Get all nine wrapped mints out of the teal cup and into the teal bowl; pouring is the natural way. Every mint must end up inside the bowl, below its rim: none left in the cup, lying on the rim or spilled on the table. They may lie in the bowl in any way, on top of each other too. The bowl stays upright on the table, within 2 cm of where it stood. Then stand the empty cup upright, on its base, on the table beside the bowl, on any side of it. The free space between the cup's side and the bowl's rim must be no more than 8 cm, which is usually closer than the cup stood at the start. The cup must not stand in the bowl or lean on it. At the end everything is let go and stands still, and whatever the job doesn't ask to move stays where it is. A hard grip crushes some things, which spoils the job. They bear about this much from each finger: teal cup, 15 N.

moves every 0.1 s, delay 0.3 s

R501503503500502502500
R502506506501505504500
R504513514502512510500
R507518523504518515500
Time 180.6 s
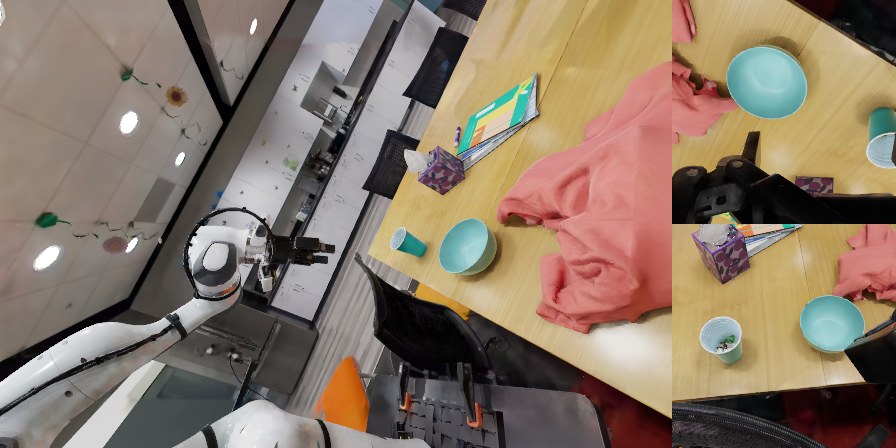C513 R413548393530595510421519558087e347462278

R512526534505525521500
R516533542506530525500
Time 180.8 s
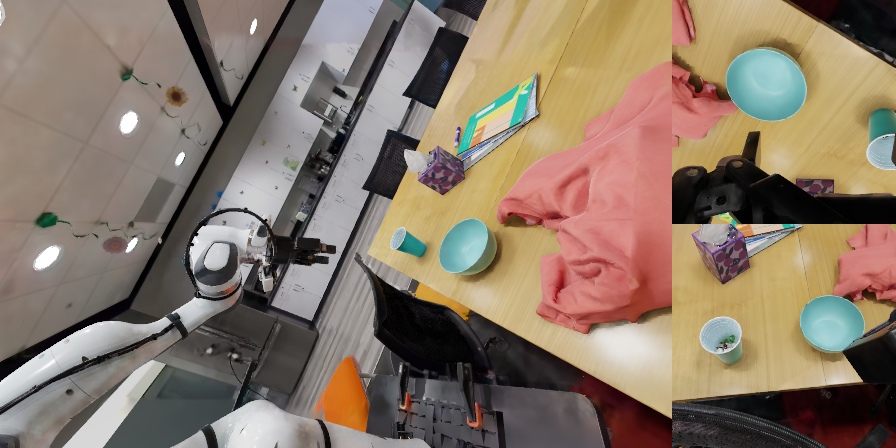C513 R412549394529595510422517560087e347462279

R519542549506535530500
R520548554507539533500
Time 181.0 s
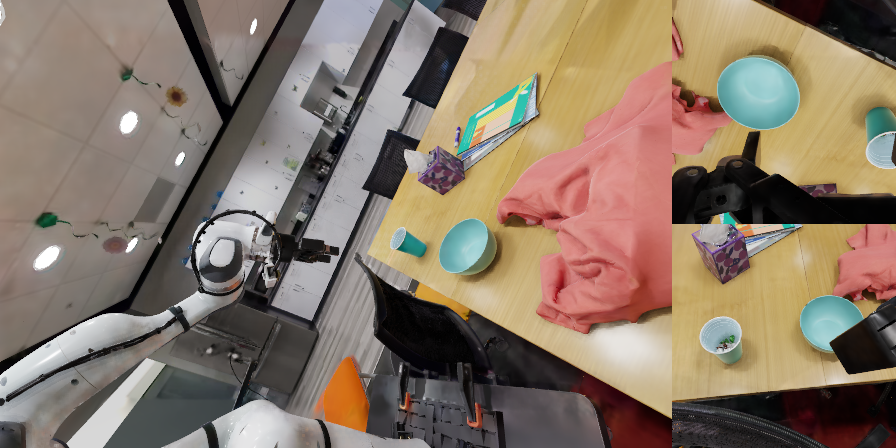C513 R412551396522597510426510567087e350460283

R521554558507543536500
R522557561507546538500
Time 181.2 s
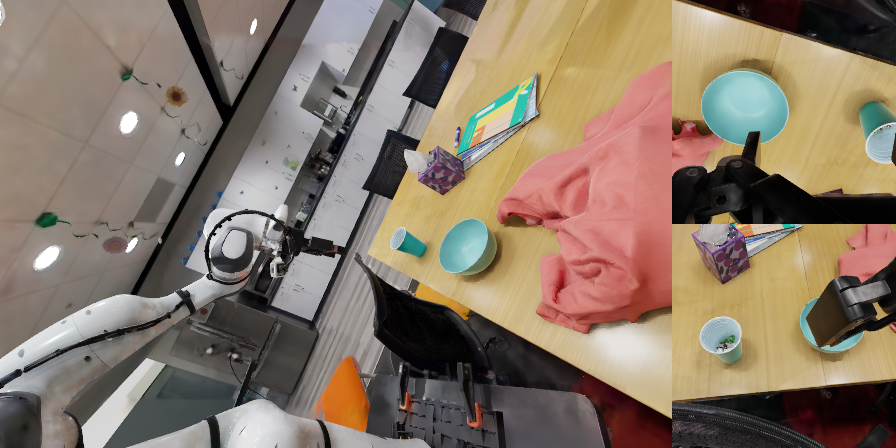C513 R414556401511599511436499577087e355458290

R522561561507548539500
R522563561507548540500
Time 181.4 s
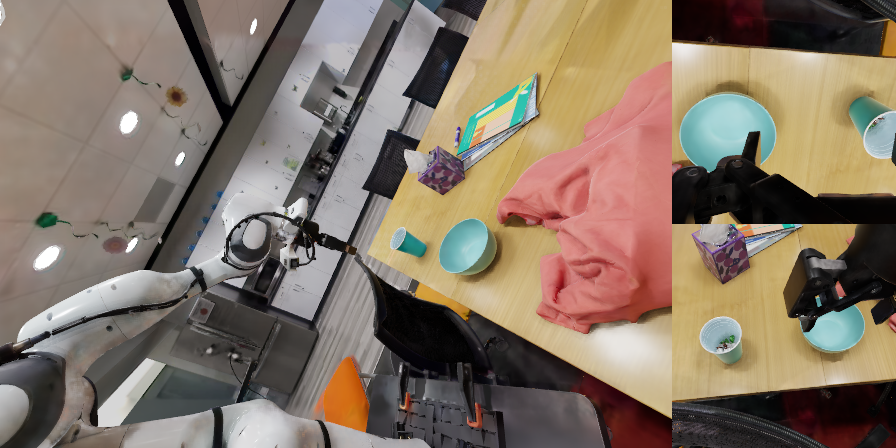C513 R415563408497599515454485587087e363456300

R521565559507548540500
R520566556507548540500
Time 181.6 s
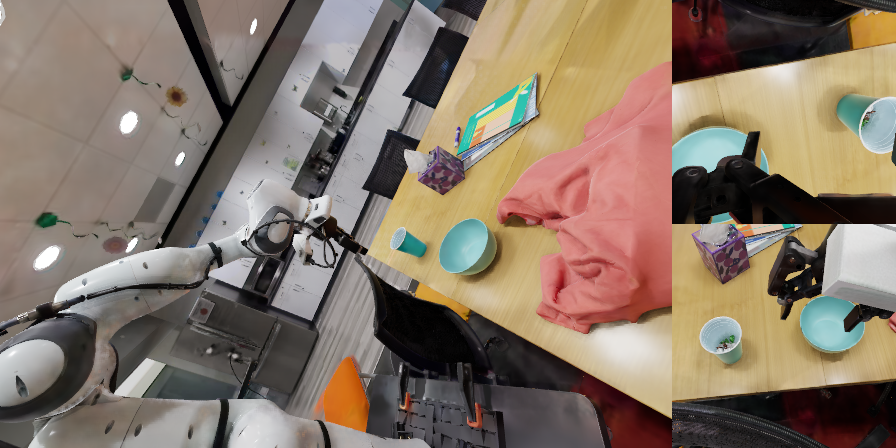C513 R417571415481596522479474594087e371456311

R518566551507545538500
R517565547508543536500
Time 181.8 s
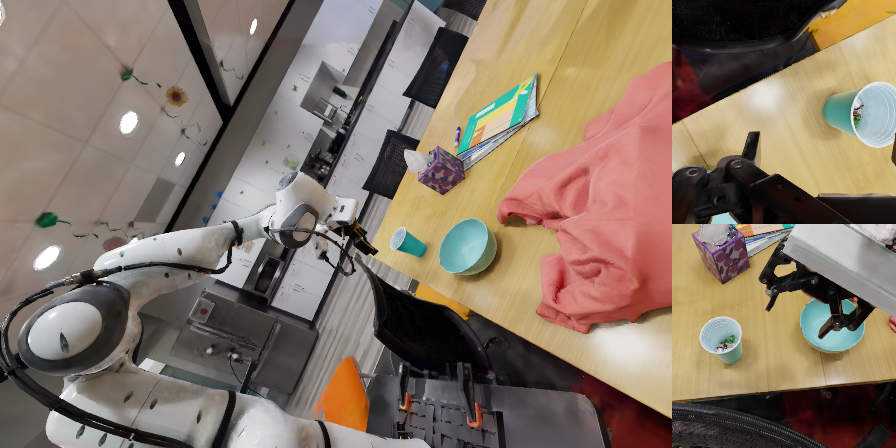C513 R419580423468589532509469595087e380459322

R513561541508540533500
R510557536508537531500
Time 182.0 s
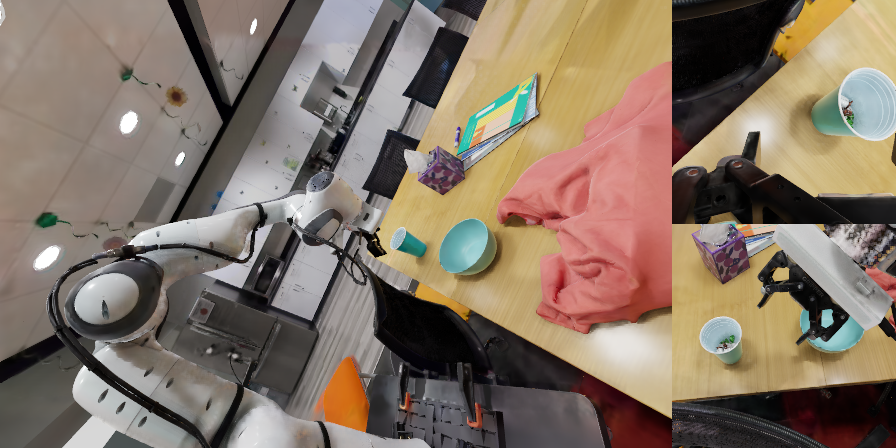C513 R421590431460580544538471588087e387463331

R507548529507531527500
R505540524507527524500
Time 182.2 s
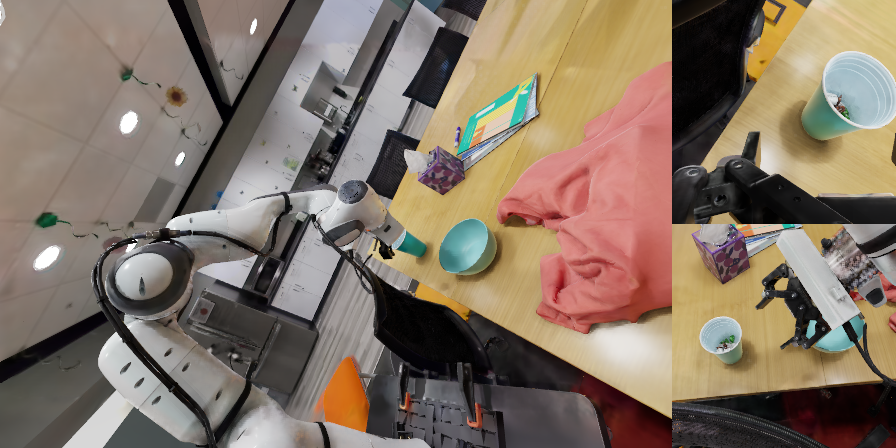C513 R422597435458573554557475579087e393468337

R505527518506520518500
R505518514505515513500
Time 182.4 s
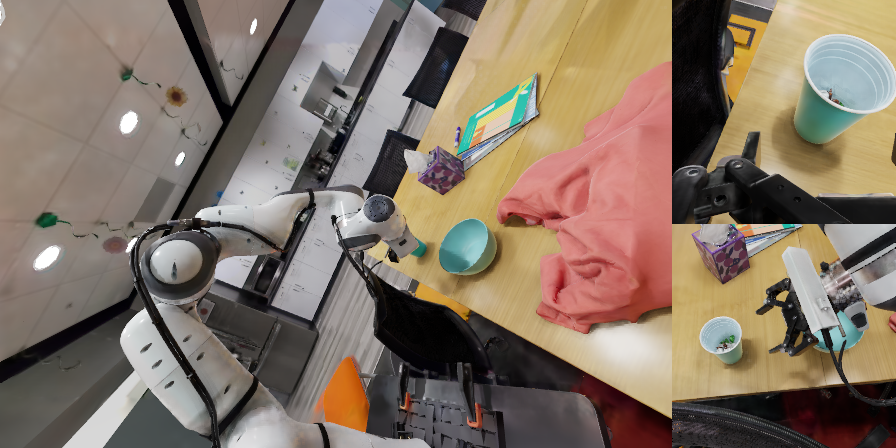C513 R423609440459563566578486561087e401475344

R505507510504509508500
R504499508504505504500
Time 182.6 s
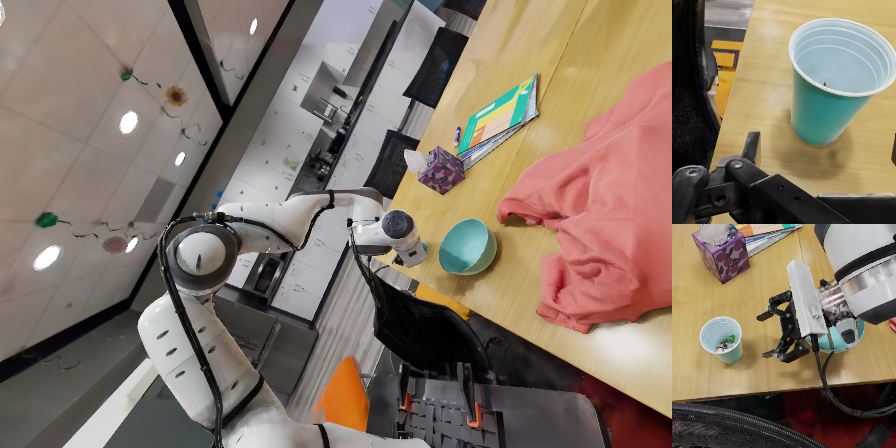C513 R423616443462557573586494550087e406481348

R503495506503503502500
R502493505503502502500
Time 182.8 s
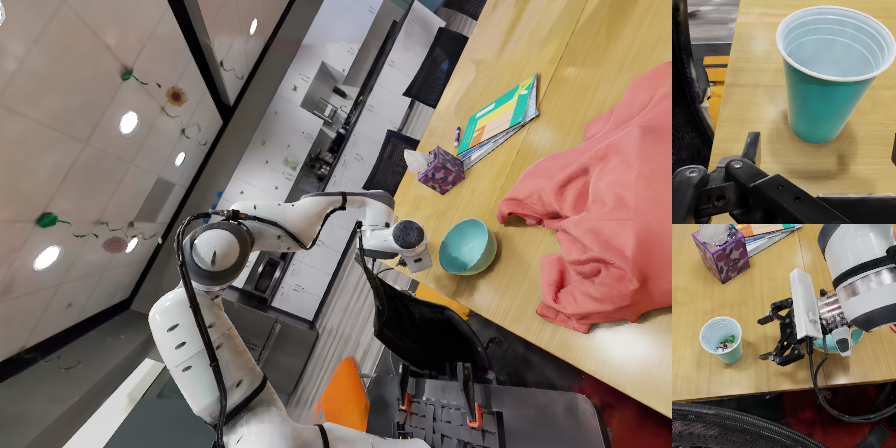C513 R424620444464553576590499544087e408484349

R502494504503501501500
R502494503503501501500
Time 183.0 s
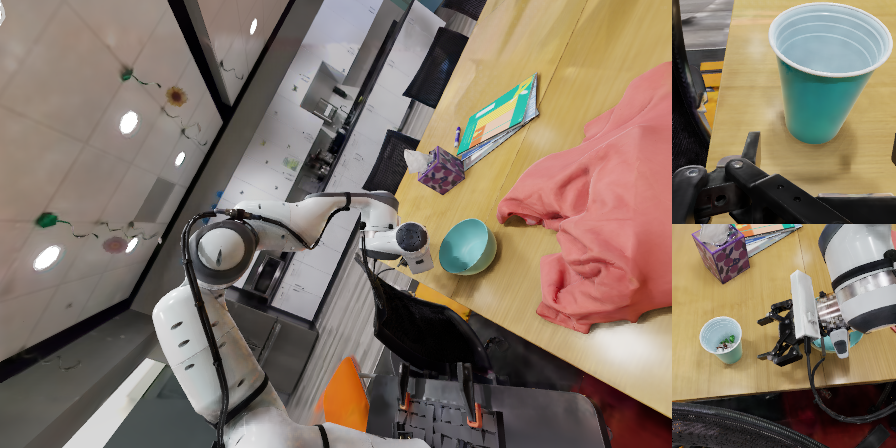C513 R424621445464552577591500542087e409485350

R502496501
R501497500
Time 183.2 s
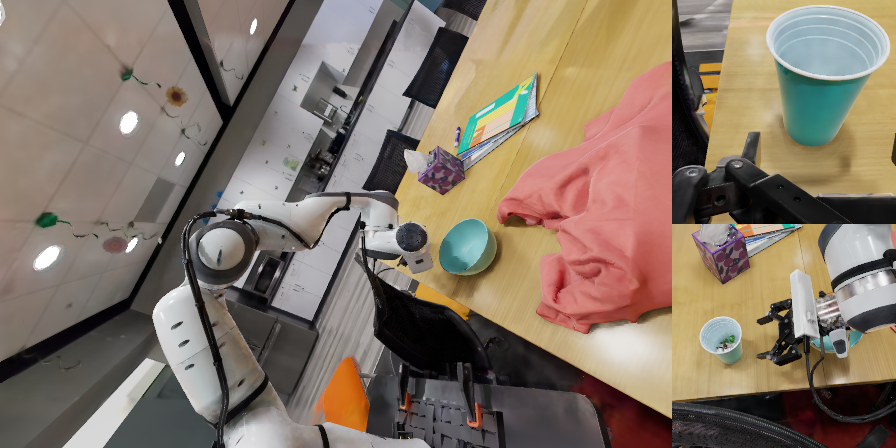C513 R424620446465552578591500541087e409485350

hold
hold
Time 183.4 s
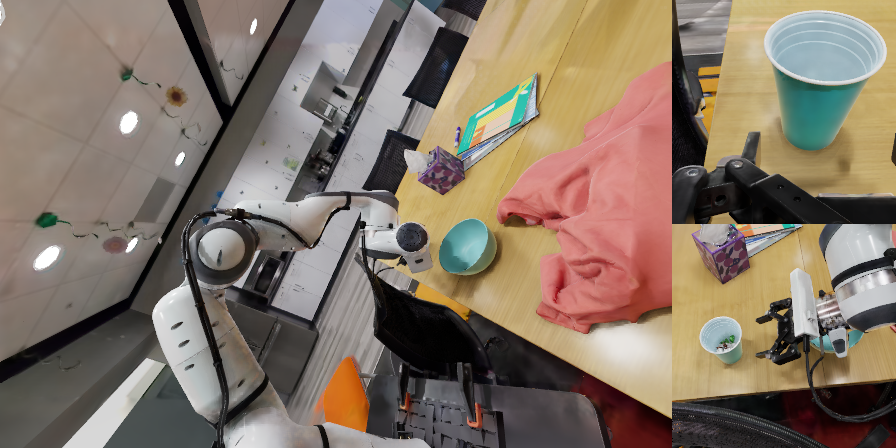C513 R424620446465551579591500541087e410485350

R498501499
R498501499
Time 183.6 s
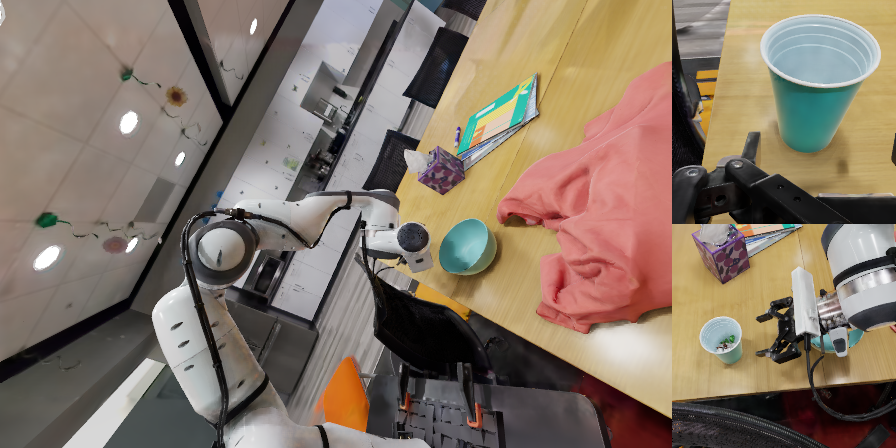C513 R425619446465550579591500540087e410485349

R498501499
R499501499
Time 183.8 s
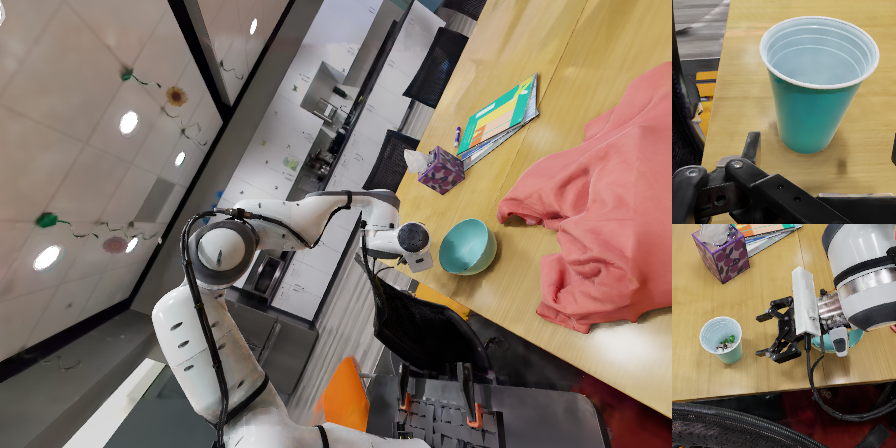C513 R425619446465550579591500541087e410485349

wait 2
R499505507
R498509514
R495517529
R492524541
R490530545
R489534544
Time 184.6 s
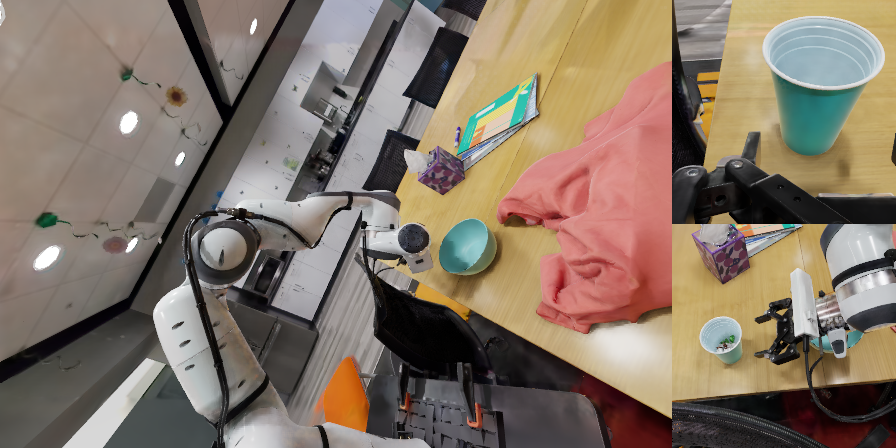C513 R424620447465549580591500541087e410486350

R492530537
R495526530
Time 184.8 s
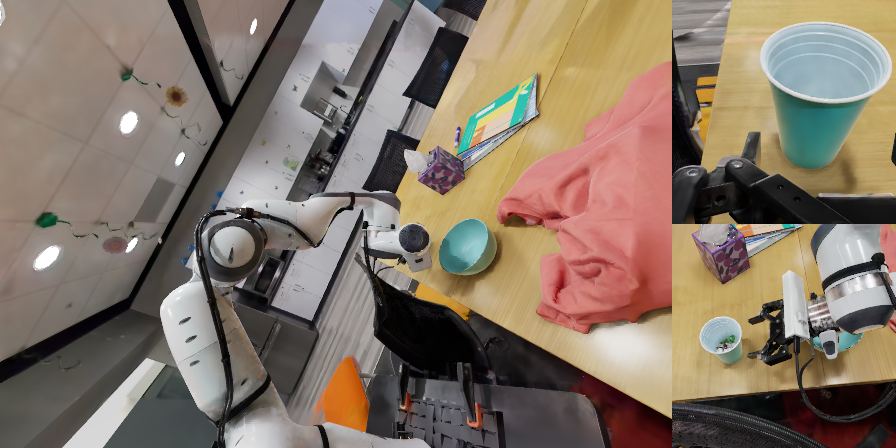C513 R422622452464548580591500541087e411489352

R499518523
R501513517
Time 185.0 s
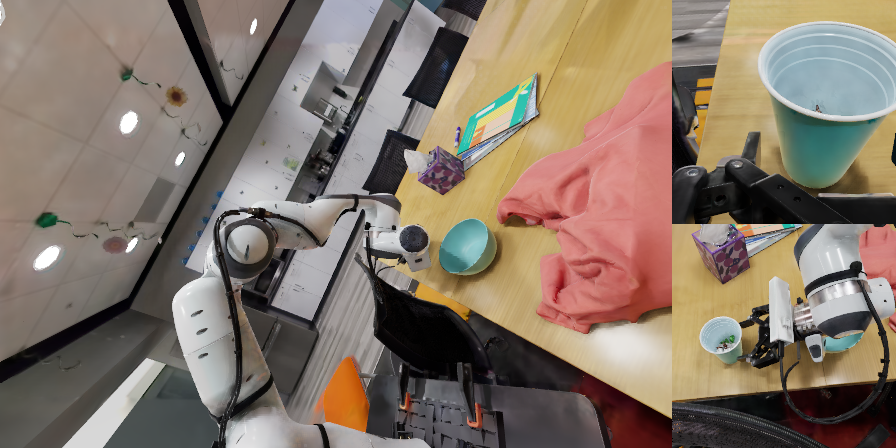C513 R419625458464548580591501541087e411493356

R501508512
R501506509
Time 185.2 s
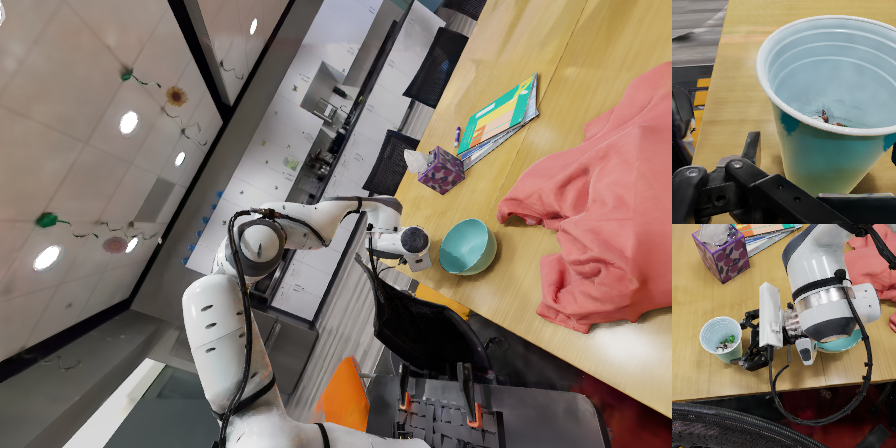C513 R417629462463548580591501541087e411496359

R501505507498501498500
R502504506498501498500
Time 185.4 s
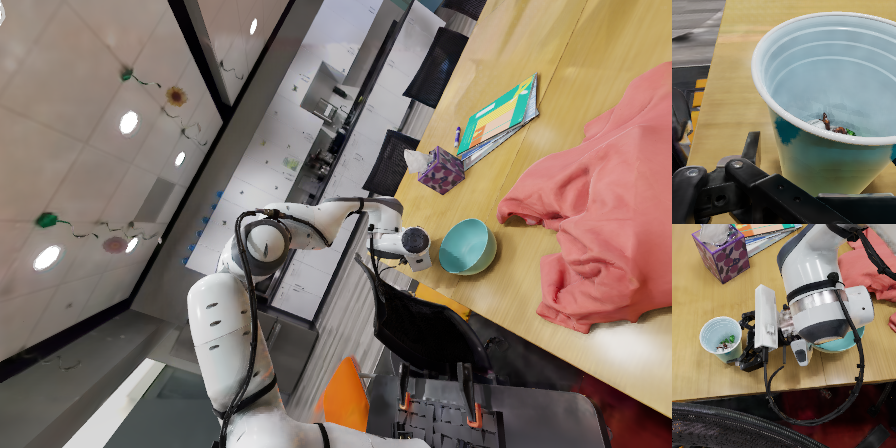C513 R417630463463548580591501541087e411498360

R503504505498501498500
R503505504
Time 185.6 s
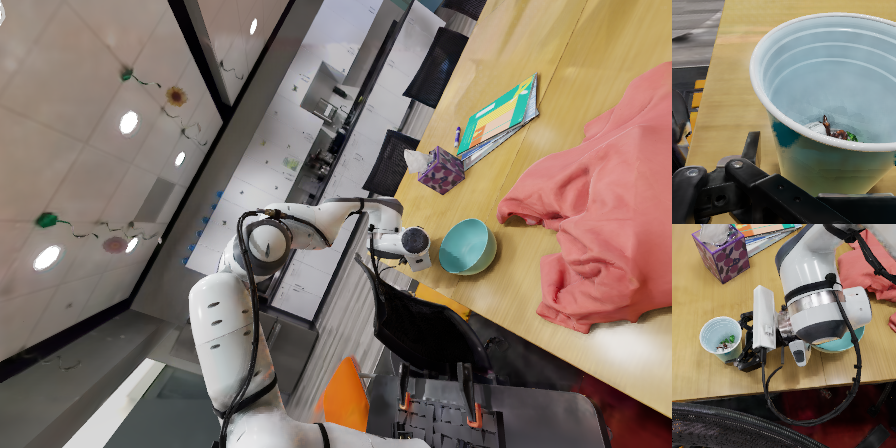C513 R416630464464548580591501541087e411499360

R503505504498501498493
R503504504498501498493
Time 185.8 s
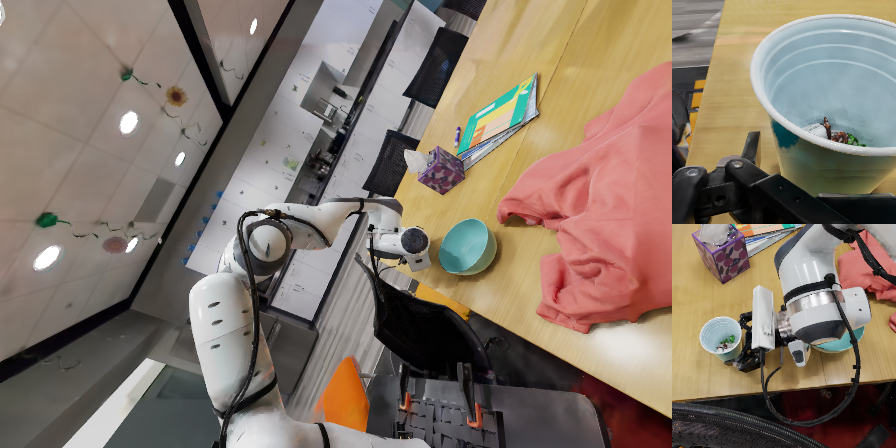C513 R416630464464548580591501541087e411499360

R502503504498500499495
R501502503
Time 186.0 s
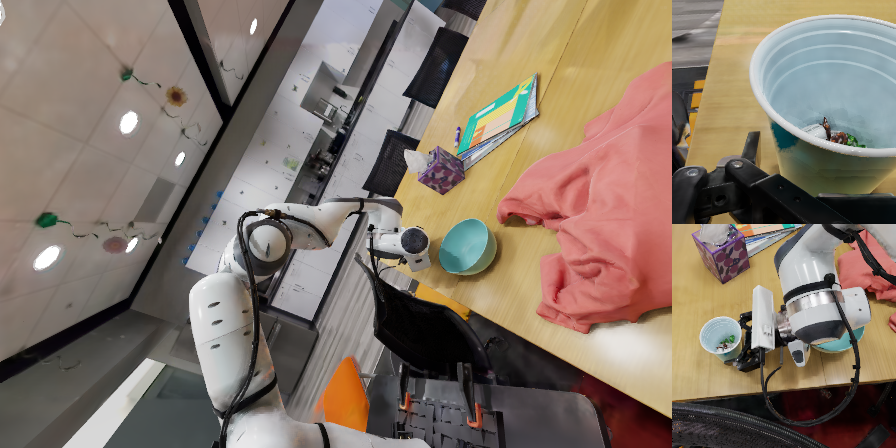C513 R416630464464548580591501541086e411499360

R501495501
R501488500
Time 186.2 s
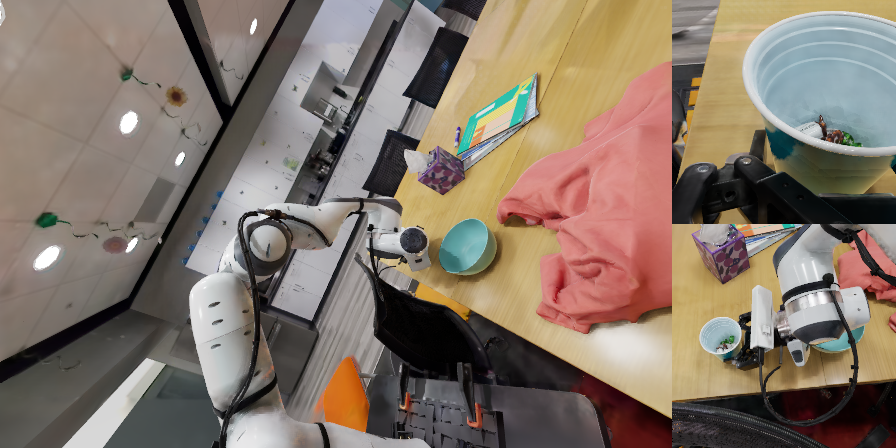C513 R417631465465549580592500540080e410499361

R501471495499501502500
R501455491499503504500
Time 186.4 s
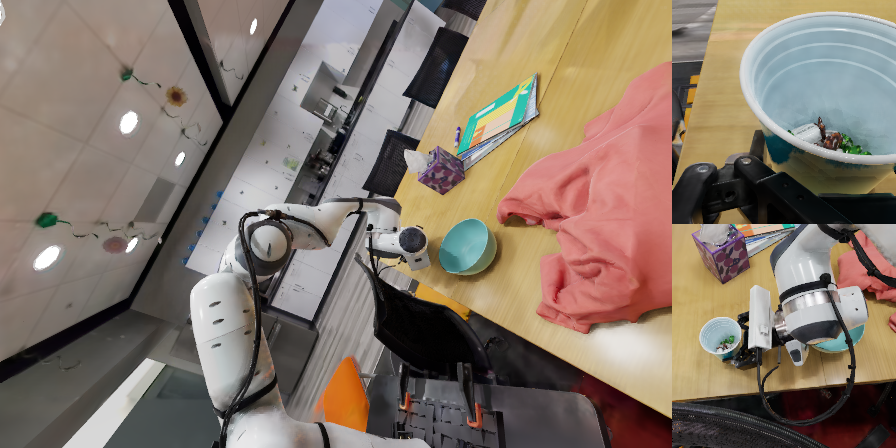C513 R417631466465550580591499540080e410499361

R502442471498509510500
R503435451498514517500
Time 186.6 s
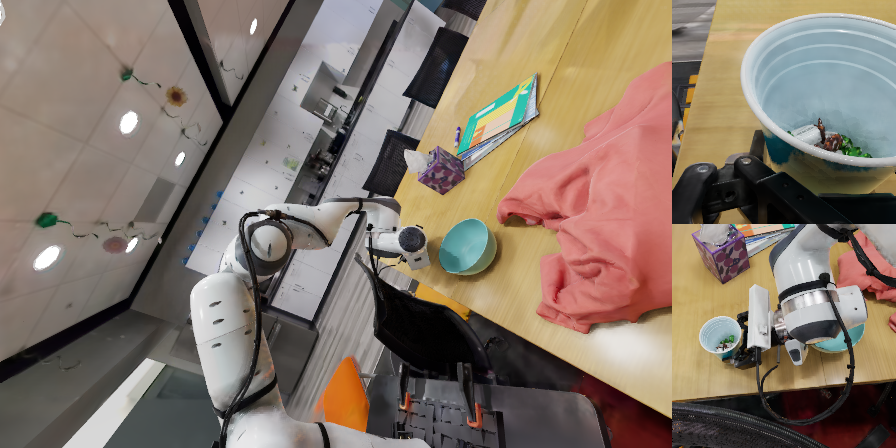C513 R417630466465550580592499540080e410499361

R505443426498522525500
R506452409498527531500
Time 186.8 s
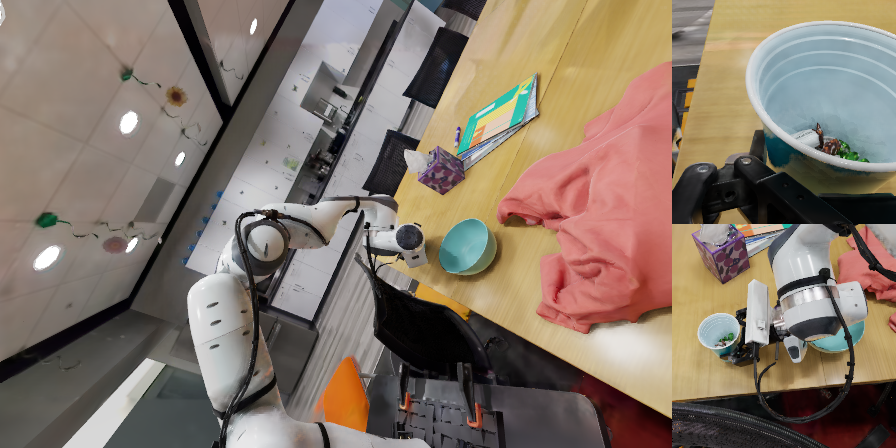C513 R418627467466549580592501538080e409496360

R504465401499530535500
R502473401500532537500
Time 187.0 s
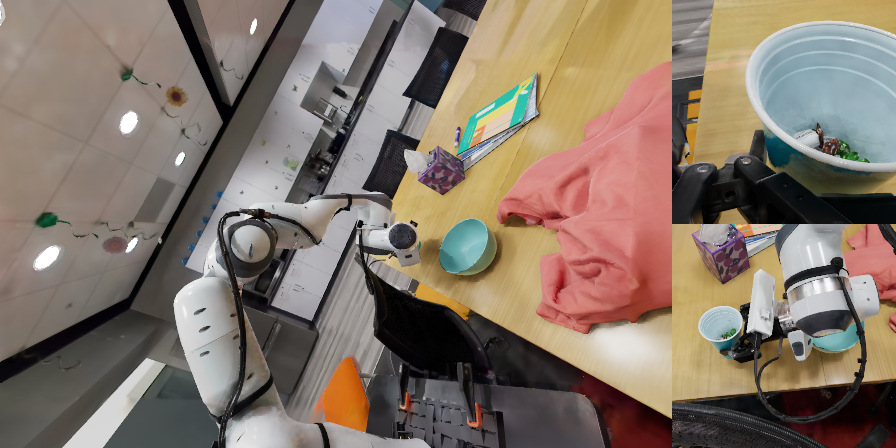C513 R420620463469548582595508531080e409490356

R500478411500532536500
R498480421501530534500
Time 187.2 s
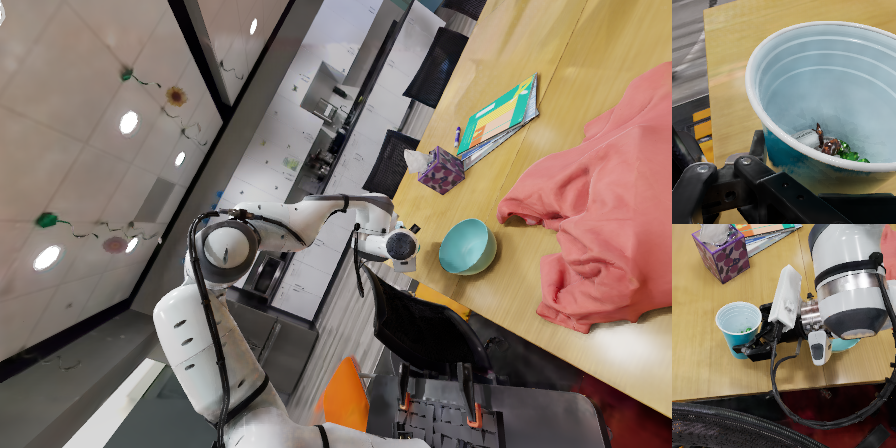C513 R422615452474546585596522517080e409484349

R497480441501524527500
R496480456502518521500
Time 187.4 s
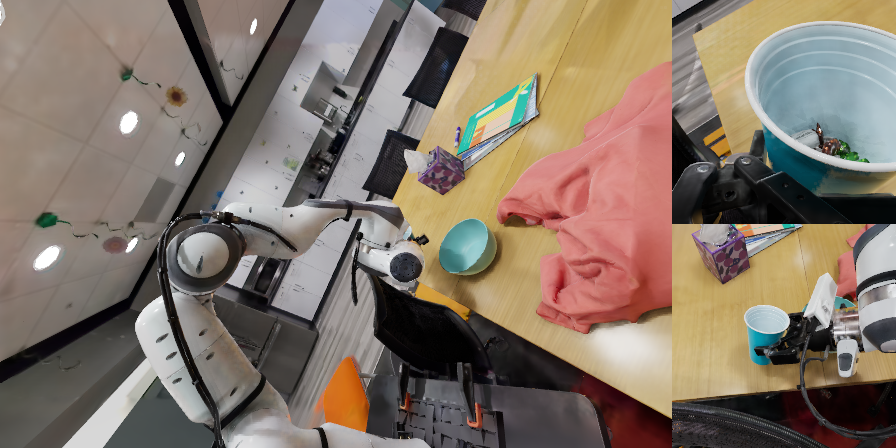C513 R424615438481543588592539501080e409479342

R496479474503511513500
R496479485503506508500
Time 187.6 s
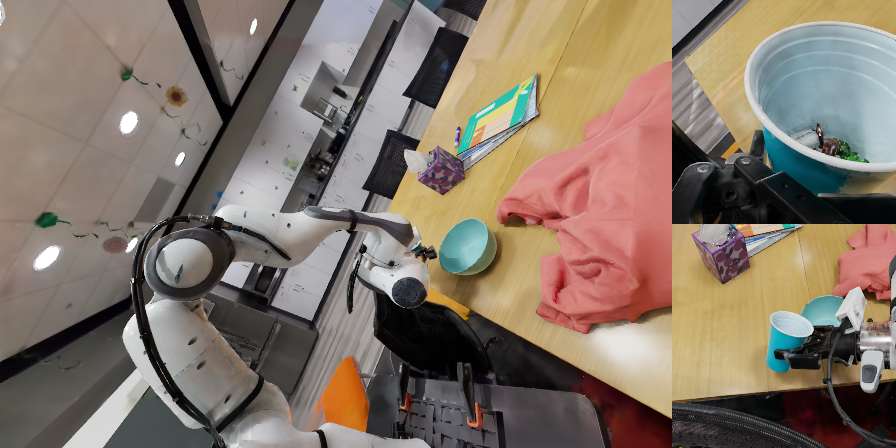C513 R425615427488542590584553487080e410477338

R497480492503504505500
R497481494503503503500
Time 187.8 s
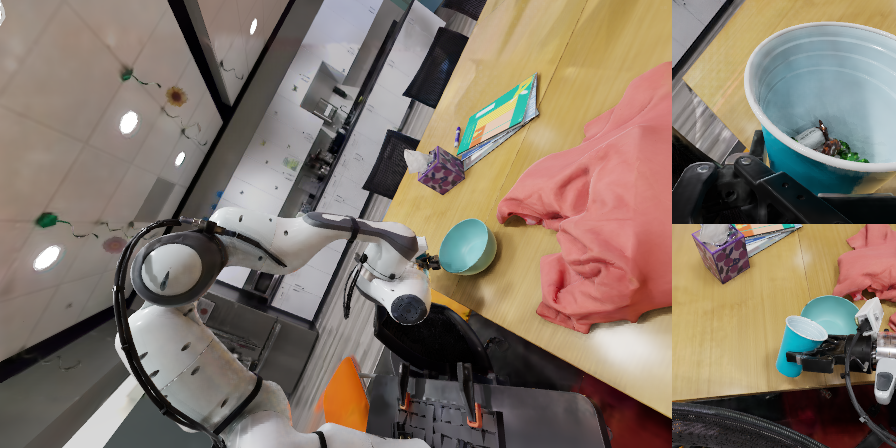C513 R425615421492541591577561479080e409475335

R497482495504502502500
R496483495503502502500
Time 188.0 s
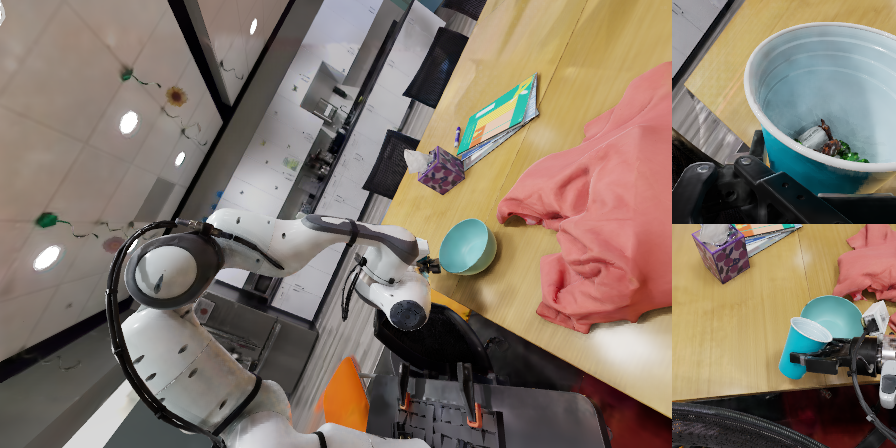C513 R425615420493541591574563477080e409474334

R498484495503501501500
R500488496
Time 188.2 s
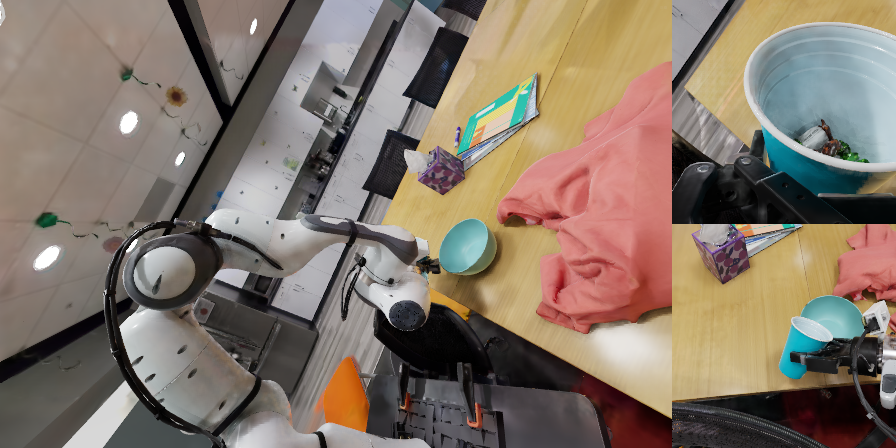C513 R425614420493541591573564477080e409474334

R501492497
R500497499
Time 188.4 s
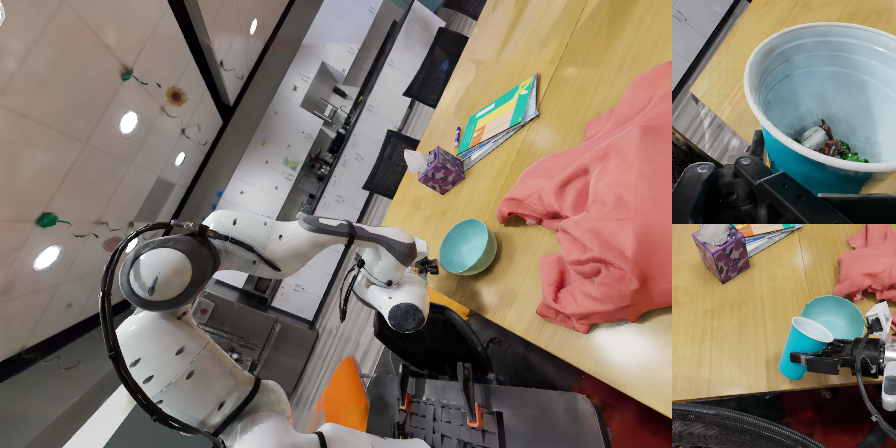C513 R424612419493539592573565477080e408473333

hold
R499503501
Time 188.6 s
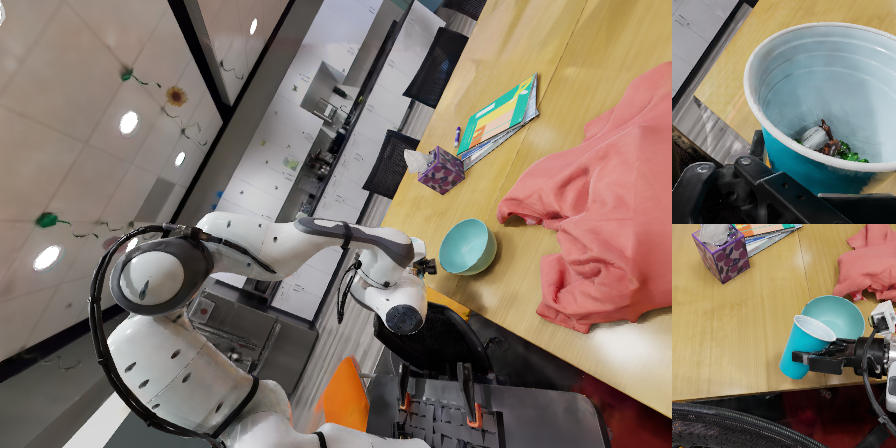C513 R424610419494538592572565478080e406472332

R500503501
R500503501
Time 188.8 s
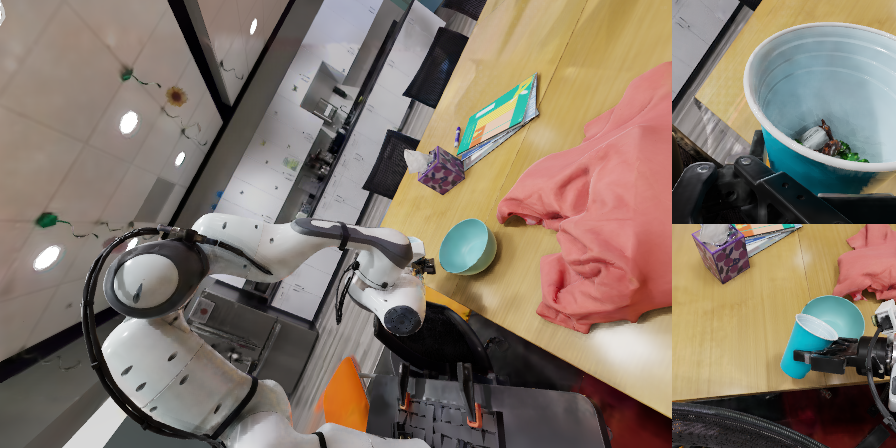C513 R424609418494538592572565478080e406471332

R500503501
R500503501
R500503501
R500503501
R500503501
R501501504502502507500
R503498506504505514500
R509493508509508525500
R514490509513510534500
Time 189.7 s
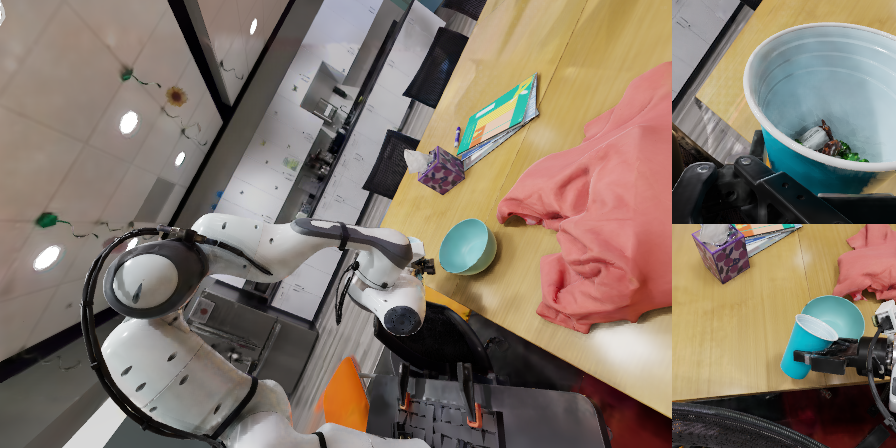C513 R424609418494538592572566478080e406471331

R519490507515510540500
R522492504516510543500
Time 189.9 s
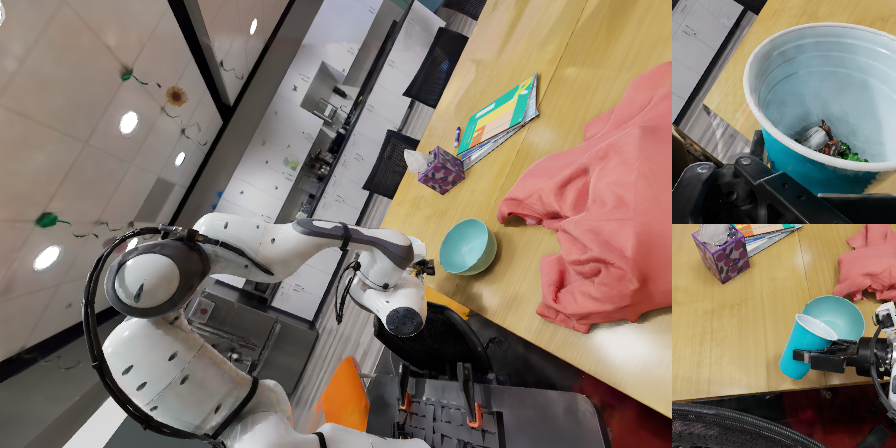C513 R424608419494535593566572478080e407472331

R523495502513508541500
R522498500510507539500
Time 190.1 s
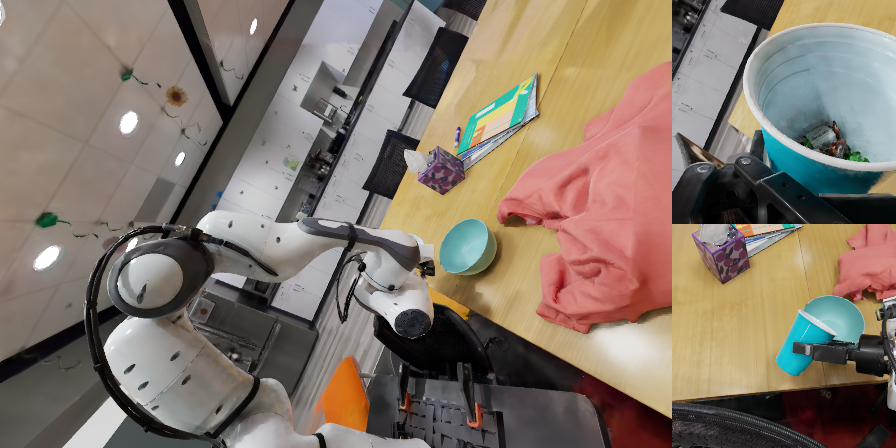C513 R425606420493527596552583480080e410473331

R520500500506505535500
R518500500503503531500
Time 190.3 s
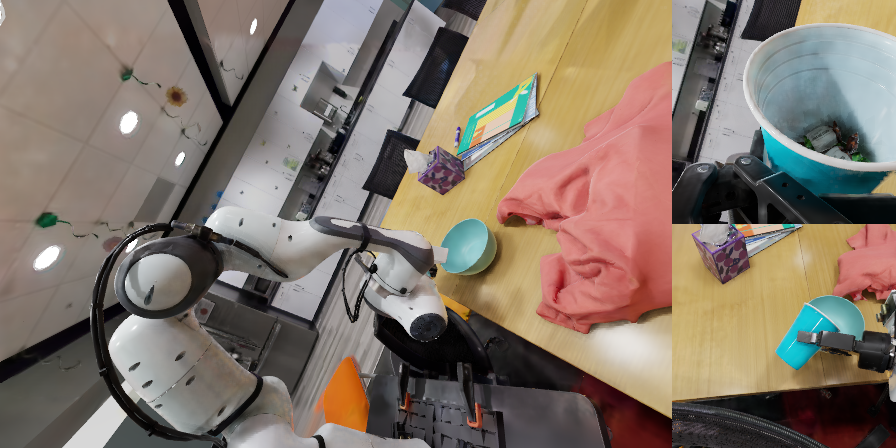C513 R428604420493518598532594485080e415476329

R516500501501502527500
R515499501500502524500
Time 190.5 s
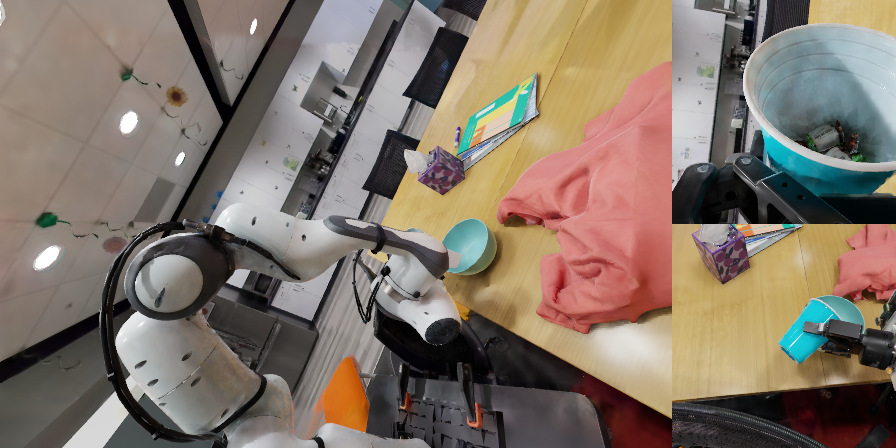C513 R431603419494511599512599490080e419479328

R514498501499501522500
R513498501499501520500
